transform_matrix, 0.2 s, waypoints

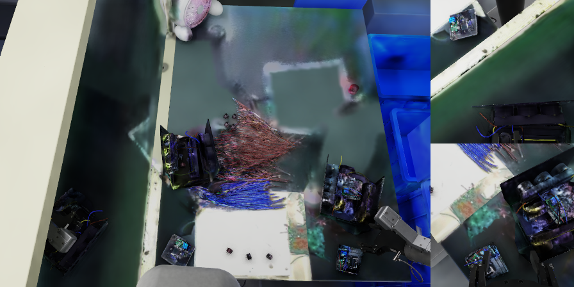R 260 -470 147, 35 39 -85, 75 -66 0, 60. L 261 377 146, -7 -33 -94, -82 55 -14, 22. Camera 77 -15 1195, 40 -1 -92, 2 -100 2
right matrix: 0.562 0.748 0.352 0.260 0.637 -0.663 0.393 -0.470 0.528 0.004 -0.850 0.147; gripper: 0.060
left matrix: -0.562 -0.824 -0.067 0.261 -0.767 0.550 -0.332 0.377 0.310 -0.136 -0.941 0.146; gripper: 0.022

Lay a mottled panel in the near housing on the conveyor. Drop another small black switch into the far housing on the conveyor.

right matrix: 0.449 0.848 0.282 0.234 0.716 -0.531 0.453 -0.473 0.534 -0.001 -0.846 0.134; gripper: 0.061
left matrix: -0.555 -0.831 -0.049 0.259 -0.778 0.539 -0.324 0.409 0.295 -0.142 -0.945 0.146; gripper: 0.000
